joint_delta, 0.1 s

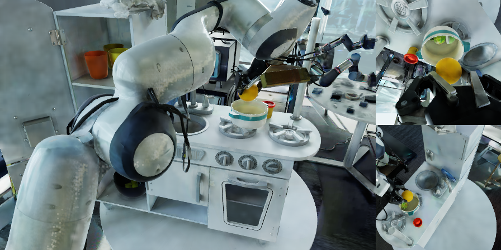R joints -14 24 -13 -61 35 98 -70, 718 -176 145, 39 35 -85, -67 74 0, 62. Camera -126 -337 486, 80 36 -49, 41 -91 0

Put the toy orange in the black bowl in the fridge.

R600335486284359595656460
